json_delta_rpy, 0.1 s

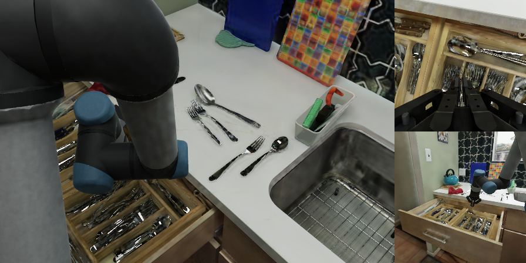R 528 -55 -25, 28 -13 -95, -81 -56 -16, 4. Camera -130 -3 716, 66 -27 -70, -38 -92 0

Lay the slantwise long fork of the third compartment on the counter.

{"arm": {"position": {"x": 1.9, "y": -3.5, "z": 16.4}, "rotation": {"roll": -4.6, "pitch": 1.8, "yaw": 3.3}, "grip": 0.00}}
